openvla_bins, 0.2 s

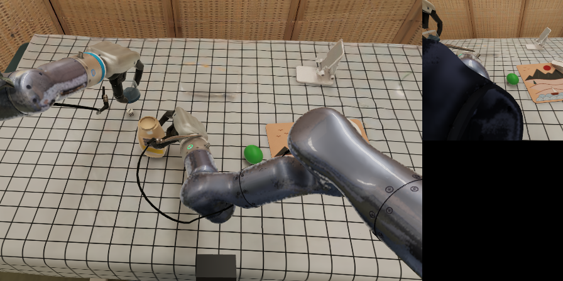R -133 -11 764, -92 14 37, 13 -78 62, 38, tips -15 96 117, -32 129 141, -36 80 97, -44 81 71, -62 81 66. L -183 -109 715, 14 60 79, 35 -77 53, 43, tips 1 93 124, 19 128 147, 22 76 85, 36 79 71, 53 80 66. Camera 699, -1 -56 -83

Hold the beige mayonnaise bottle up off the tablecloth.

128 128 128 128 128 128 0 128 128 128 128 128 128 128 128 128 128 128 128 128 128 128 128 128 128 128 128 128 0 128 128 128 128 128 128 128 128 128 128 128 128 128 128 128
